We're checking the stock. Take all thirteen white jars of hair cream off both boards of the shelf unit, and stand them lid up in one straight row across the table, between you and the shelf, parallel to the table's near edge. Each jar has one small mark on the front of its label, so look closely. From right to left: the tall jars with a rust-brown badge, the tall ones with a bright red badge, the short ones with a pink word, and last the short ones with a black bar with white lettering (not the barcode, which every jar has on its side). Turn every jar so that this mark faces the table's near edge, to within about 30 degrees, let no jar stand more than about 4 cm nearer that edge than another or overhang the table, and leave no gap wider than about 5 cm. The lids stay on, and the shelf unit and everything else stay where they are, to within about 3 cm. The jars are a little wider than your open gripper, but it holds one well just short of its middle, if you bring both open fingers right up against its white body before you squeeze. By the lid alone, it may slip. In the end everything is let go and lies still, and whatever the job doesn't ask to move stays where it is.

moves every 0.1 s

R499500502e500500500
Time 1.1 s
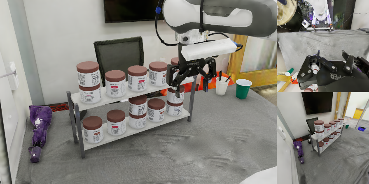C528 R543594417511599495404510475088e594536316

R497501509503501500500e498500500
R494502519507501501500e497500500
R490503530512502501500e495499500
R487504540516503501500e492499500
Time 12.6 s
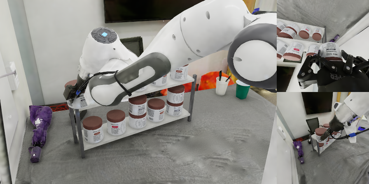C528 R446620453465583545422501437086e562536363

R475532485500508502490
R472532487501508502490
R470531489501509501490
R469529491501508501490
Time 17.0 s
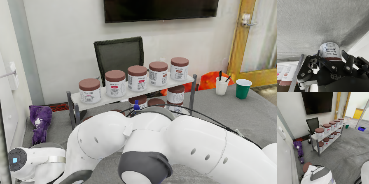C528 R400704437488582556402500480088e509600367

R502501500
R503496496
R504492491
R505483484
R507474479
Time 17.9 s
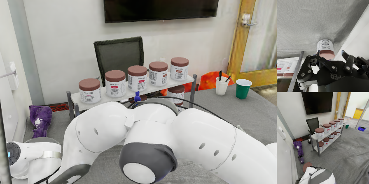C528 R397692429485582555403498478088e510590364

R523443477501502497500
R524444477501502497500
R524460483501502497500
R523475489501502496500
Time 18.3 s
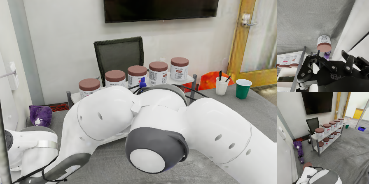C528 R398678424485582555403497478088e513579360

R521489494501502496500
R519496497501502497500
R517497498501502497500
R515495498501502498500
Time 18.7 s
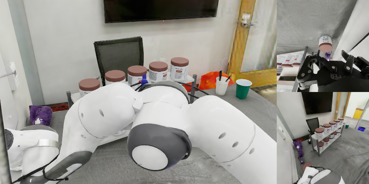C528 R400677423487582555402499478088e514577360

R512493498
R509494499
R506496500
R503499501
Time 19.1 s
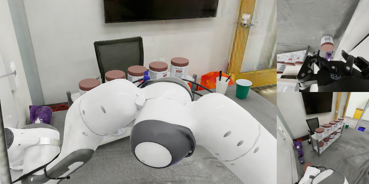C528 R403675423489582555402501479088e516574359

hold
R499502502
R498501502
R497500501
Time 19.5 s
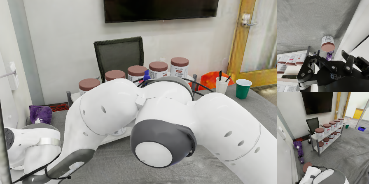C528 R404676423489582556402501480088e516573358

R496500501
R497500501
R497501501
R497501501
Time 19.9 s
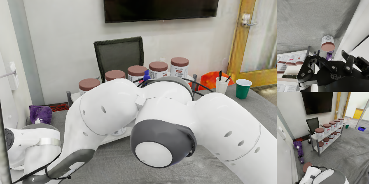C528 R404676423489582556402501480088e516573359

R497501501
R500491510e501498502
R511465536501502499500e509487507
R529428568501505498500e520472513
R553392597499508497500e534456519
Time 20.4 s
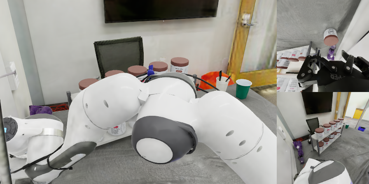C528 R408665436492580560401501484088e518570360

R546411574496506497500e531462516
R563401576493506498500e540456517
R579401572490506498500e546454514
R563430547490503498500e536465509
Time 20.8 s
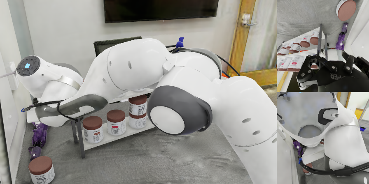C528 R426632464498580559400502495088e528558365

R570429544489502500500e541464508
R568439533489501501500e540468505
R557454523489500501500e534474503
R537474508491498501500e524482501
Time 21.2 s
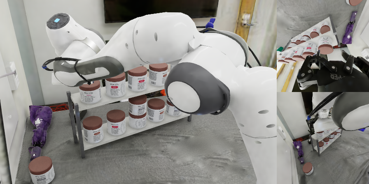C528 R445611479500584555400501500088e538550368

R517493496493497500500
R503505489494496500500
R498509488495496500500
R497508489495496500500
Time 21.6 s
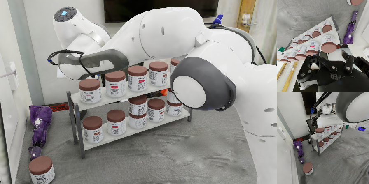C528 R448610479500585553400501500088e541548368

R497505491495496500500
R498502493496497500500
R500500496498498500500
R501499497
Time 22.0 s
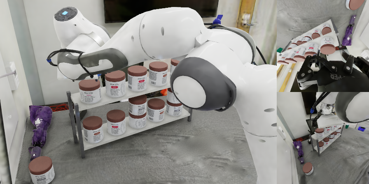C528 R447611478499586551400501497088e541548367

R501499498
R501500498
hold
hold
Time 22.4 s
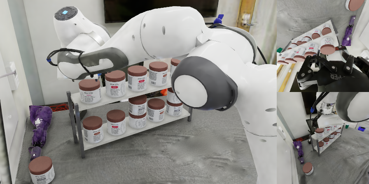C528 R448611477499586550400501497088e541548367

hold
hold
hold
R500514505500500500492
R500529509500500500492
